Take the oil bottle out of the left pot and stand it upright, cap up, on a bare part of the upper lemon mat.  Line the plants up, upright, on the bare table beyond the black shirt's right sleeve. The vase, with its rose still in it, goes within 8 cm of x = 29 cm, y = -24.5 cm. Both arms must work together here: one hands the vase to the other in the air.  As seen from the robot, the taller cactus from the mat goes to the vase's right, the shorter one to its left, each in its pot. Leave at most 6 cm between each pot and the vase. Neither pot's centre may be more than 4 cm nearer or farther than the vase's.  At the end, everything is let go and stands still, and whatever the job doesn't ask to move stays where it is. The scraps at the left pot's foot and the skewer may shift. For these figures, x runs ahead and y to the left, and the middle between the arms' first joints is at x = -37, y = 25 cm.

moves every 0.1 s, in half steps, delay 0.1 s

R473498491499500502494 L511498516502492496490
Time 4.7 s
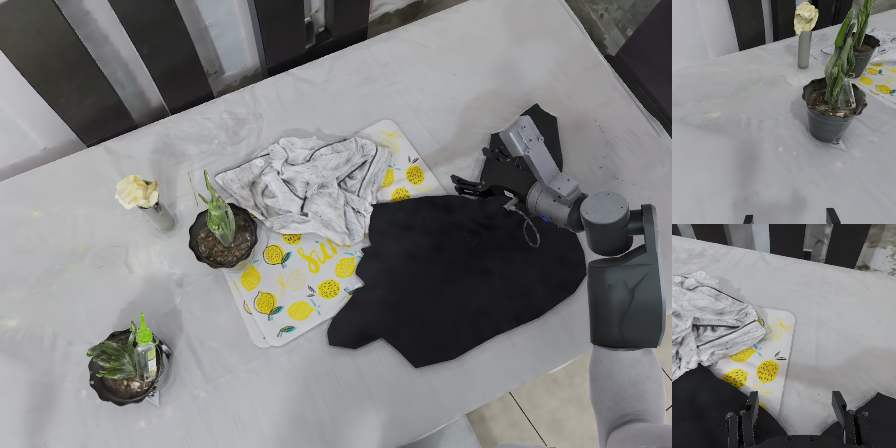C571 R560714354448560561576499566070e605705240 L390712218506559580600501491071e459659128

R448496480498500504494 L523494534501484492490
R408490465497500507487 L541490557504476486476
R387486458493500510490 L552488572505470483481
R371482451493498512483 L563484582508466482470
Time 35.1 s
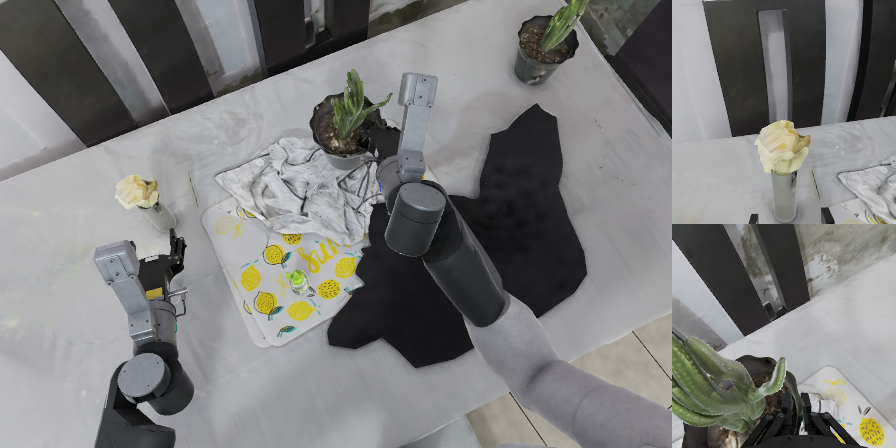C571 R523695369492555583596526492008e574701264 L425709319475542587596500528061e435684181

R600512580497534501492
R600518576499534502492
R607524575500536500492
R610534569500536500492
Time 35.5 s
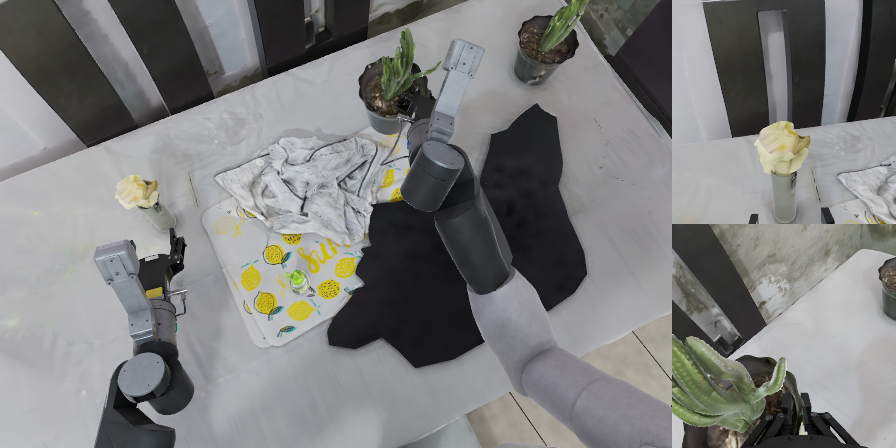C571 R543698384512555582591526469008e574698269 L425709319475543587596500528061e435684181

R609538565500534500492
R604550558498532499492e499486523
R598560555498530499492e494484524
R559574534497518501492
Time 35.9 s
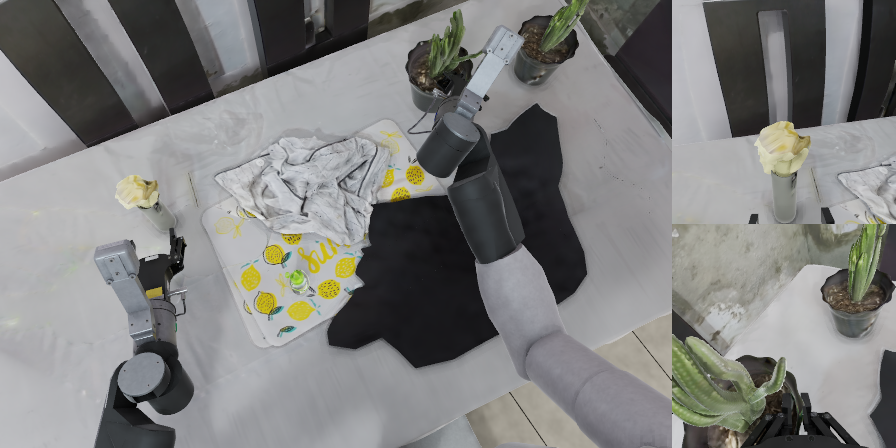C571 R564708396530555578582526449008e575696274 L425708319475542587596500528061e435684181

R530578515498506499492
R515562505
R513548499
R508520501
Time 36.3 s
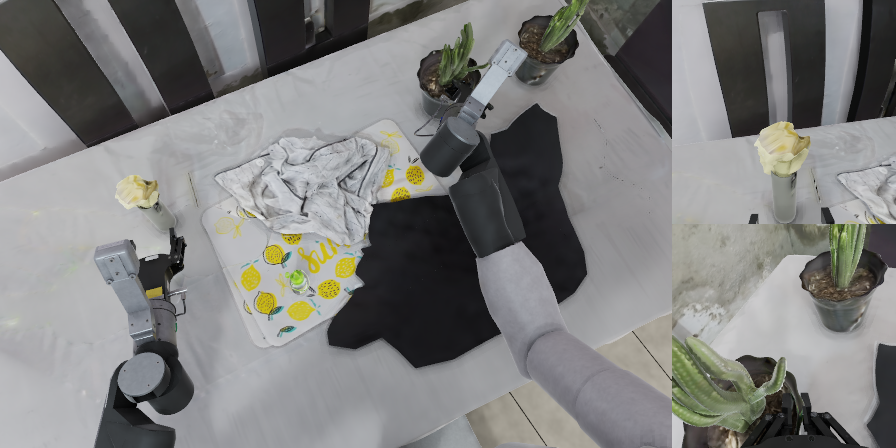C571 R566720398532556577581526448008e575696274 L425708319475542587596500528061e435684181

R508508501
R508500501
R508500501
R508498501
R508498501
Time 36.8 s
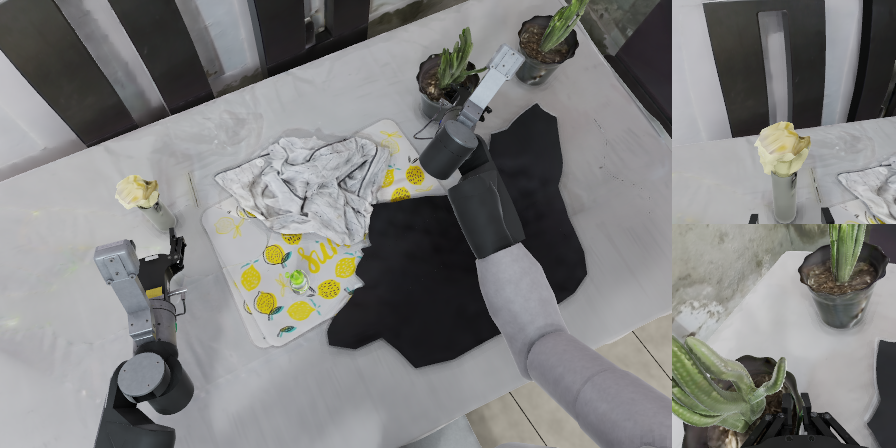C571 R567721398532556576581525447008e576696274 L425708319474542587596500528061e435684181

R504500500
hold
hold
hold
R502500501500502500514 L494510519
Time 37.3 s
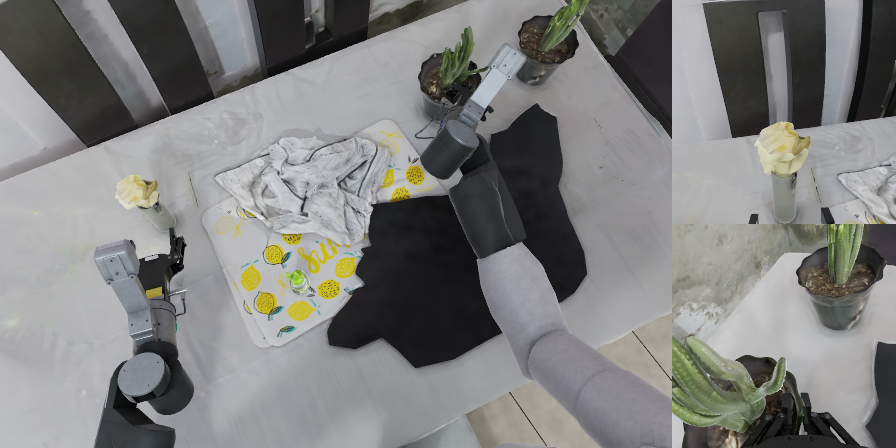C571 R567721398533556576581525447008e576696274 L425708319474542587596500528061e436685183

R500500500500500500514 L488520538
R493484482500500500512 L481534564
R484474462 L477538579
R466466442498492499500 L477534573
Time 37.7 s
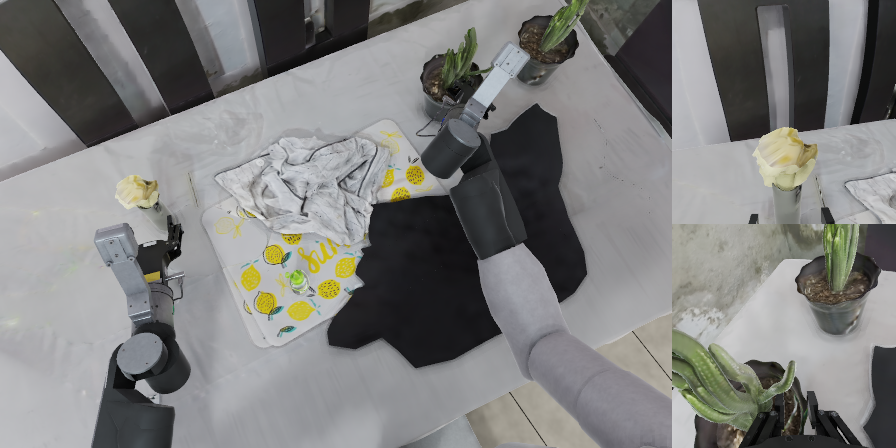C571 R567716395534554577580526447021e577697271 L421714330474542587596501528061e437686191

R458464432501484498500 L482528562
R449472426502468494518 L488524547
R442482423503456493518 L492520540e518508540
R445486422505454489529 L497512523501500498460
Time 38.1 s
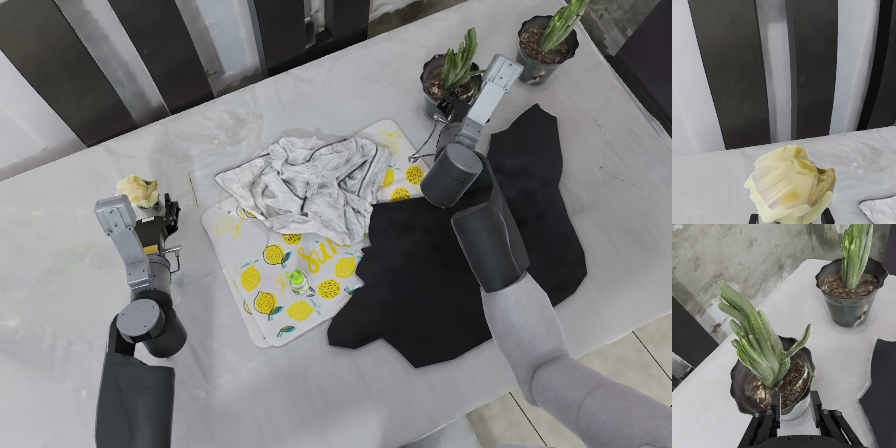C571 R556707382518551584590525465037e581702262 L418718340474542587596501528061e439687201

R447486421505454489519 L499506508501498498460
R446488422505452489513 L500502500500498500460
R448486423505452489500 L502502501500500500463
R447488425505454489500 L504502502500500500463
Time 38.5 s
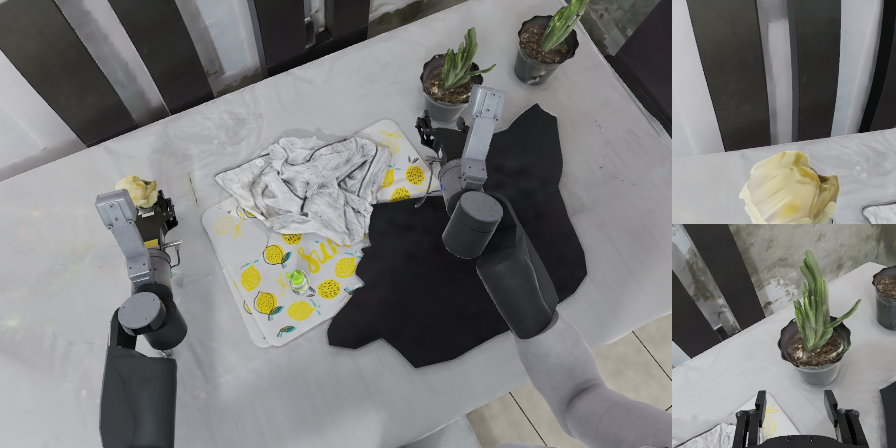C571 R544702367491546588598519499057e595705253 L418719340474542587596501529038e440688203

R444488428507454490500 L502502501500500500463
R435494435507454490500 L502482501
R430500439507454490500 L500460500
R423504447508452491500 L499444502
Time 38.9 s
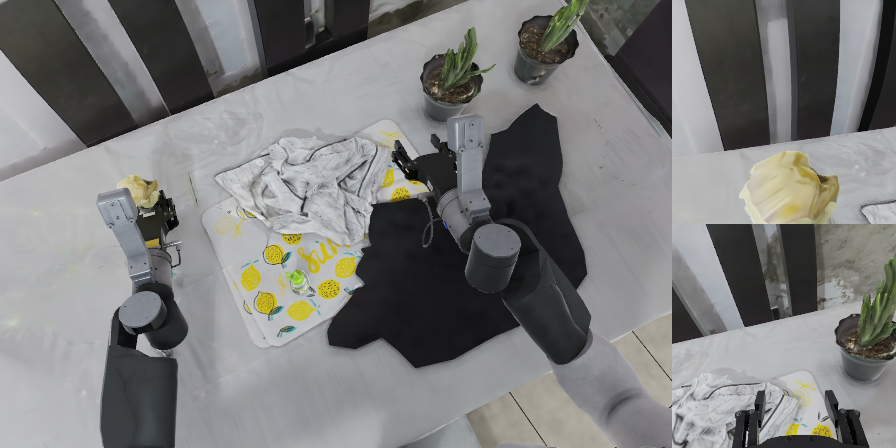C571 R530698354464542584593513533057e608703251 L419717340474543586596501529038e440688203

R420508453508452491500e538480518 L497440503
R416510457508454492500e525482528 L499464502
R412512462507456494500 L499482502
R414512467509456493500 L500494500
